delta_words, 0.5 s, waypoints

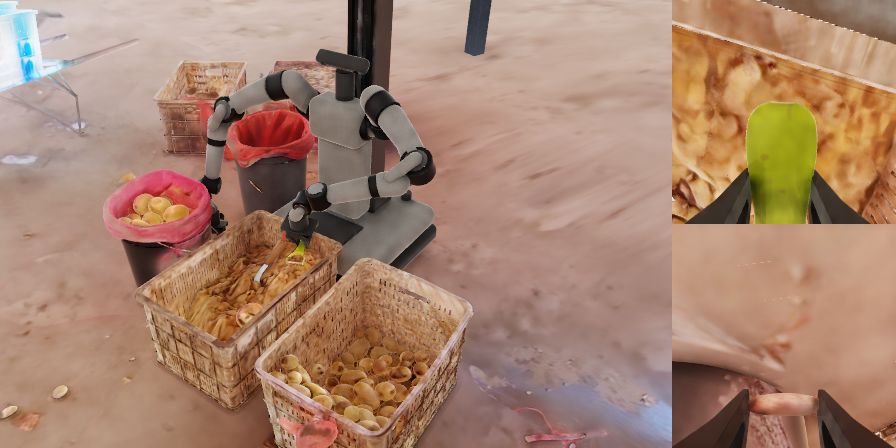R -448 1296 1746, 1 96 -29, 100 -2 -3, 36. L -102 1081 1472, 8 97 22, 94 0 -34, 29. Base. Camera 1364, 0 56 83, 100 0 0

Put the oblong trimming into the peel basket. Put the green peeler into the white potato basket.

R right 41 up 128 away 6 tipaway 1 cw 11 tipright 1 close 36 L right 14 up 83 near 91 tipnear 8 ccw 2 tipleft 5 close 29 B500500500
